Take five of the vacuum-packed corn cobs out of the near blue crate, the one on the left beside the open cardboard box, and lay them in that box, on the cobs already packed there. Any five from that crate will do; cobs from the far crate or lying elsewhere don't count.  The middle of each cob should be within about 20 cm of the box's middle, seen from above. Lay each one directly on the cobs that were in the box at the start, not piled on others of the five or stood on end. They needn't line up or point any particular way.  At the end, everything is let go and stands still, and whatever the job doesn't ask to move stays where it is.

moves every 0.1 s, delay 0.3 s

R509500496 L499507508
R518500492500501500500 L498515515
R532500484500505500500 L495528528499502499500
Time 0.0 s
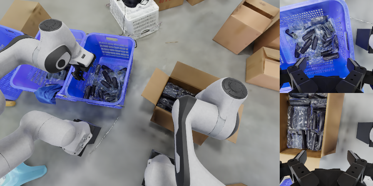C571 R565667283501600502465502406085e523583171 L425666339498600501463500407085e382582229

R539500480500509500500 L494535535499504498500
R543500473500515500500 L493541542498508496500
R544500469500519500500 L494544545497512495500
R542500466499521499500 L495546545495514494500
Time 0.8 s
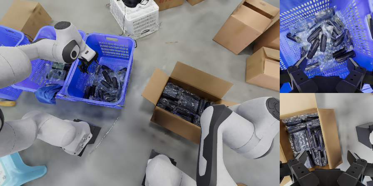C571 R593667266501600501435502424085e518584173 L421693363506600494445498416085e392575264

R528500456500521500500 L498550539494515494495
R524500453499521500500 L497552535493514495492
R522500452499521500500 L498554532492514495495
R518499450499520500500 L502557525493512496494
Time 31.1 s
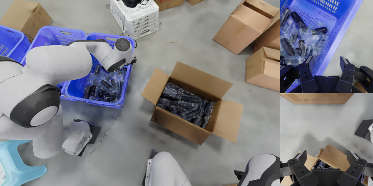C571 R619667214502600499401502488085e504586178 L474704376495596526594496535056e421582280

L453531532498480500505
L456538530498482500500
L458542529498484499500
L463548527498487499500
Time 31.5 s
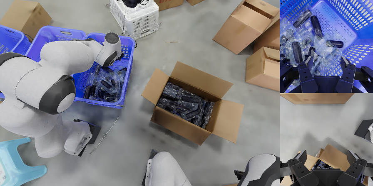C571 R619667214502600499401502488085e504586178 L451714390486597520578498562060e427587288

L466551525498489499500
L472556522499492500500
L477560519500495500500
L487554513
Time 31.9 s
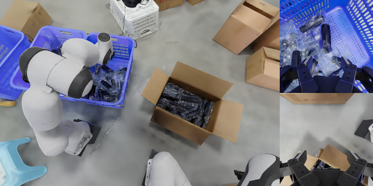C571 R619667214502600499401502488085e504586178 L432732401483597514562500579061e433599302

L492545509500499499500
L498527505
L499518503
L501508501
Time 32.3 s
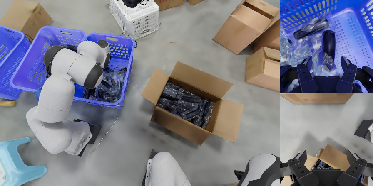C571 R619667214502600499401502488085e504586178 L423755407481597512556500583061e436614317

L502503501
hold
hold
L501501498
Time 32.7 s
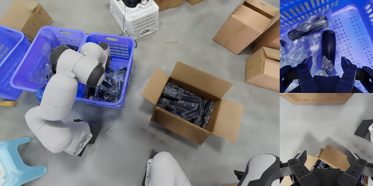C571 R619667214502600499401502488085e504586178 L422761408481597512555500583061e436620320

L501501498
hold
hold
hold
hold
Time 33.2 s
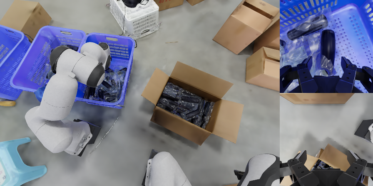C571 R619667214502600499401502488085e504586178 L422761408482598512556500583061e436620321

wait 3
L497512504
L494524507499501500500
L492535510499502499505
L493536510500502499505
L496531508
L497529506
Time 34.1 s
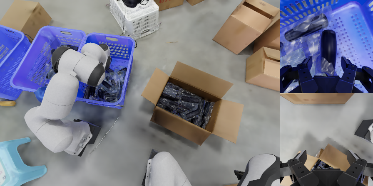C571 R619667214502600499401502488085e504586178 L420768409482598511557501582062e435624323

L499522504
L498514504
L499505503500501500460
L501501502500501500460
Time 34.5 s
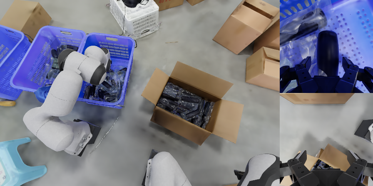C571 R619667214502600499401502488085e504586178 L418780411483598512558501582066e433634329

L501501500500500500460
L500501500500500500460
L500501500500500500460
L500501500500500500460
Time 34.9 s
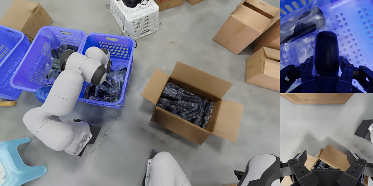C571 R619667214502600499401502488085e504586178 L418782412483598512558500581050e433637330

L500501500500500500460
hold
hold
hold
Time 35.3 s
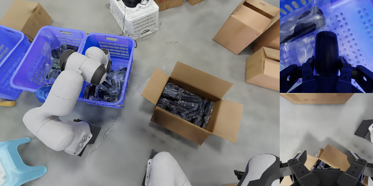C571 R619667214502600499401502488085e504586178 L418782412483598512558500581047e433635329

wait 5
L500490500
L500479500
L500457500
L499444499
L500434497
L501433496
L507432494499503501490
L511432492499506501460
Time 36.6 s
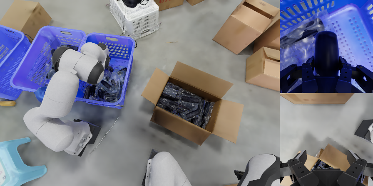C571 R619667214502600499401502488085e504586178 L418765413483598512558500581047e433624325

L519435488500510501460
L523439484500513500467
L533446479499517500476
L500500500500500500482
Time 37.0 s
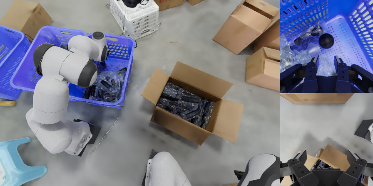C571 R619667214502600499401502488085e504586178 L423738412484598513564500577029e431606313

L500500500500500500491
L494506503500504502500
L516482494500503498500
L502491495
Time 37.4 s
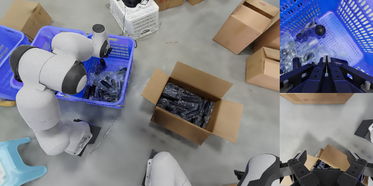C571 R619667214502600499401502488085e504586178 L430724408486598515572500569001e428595302

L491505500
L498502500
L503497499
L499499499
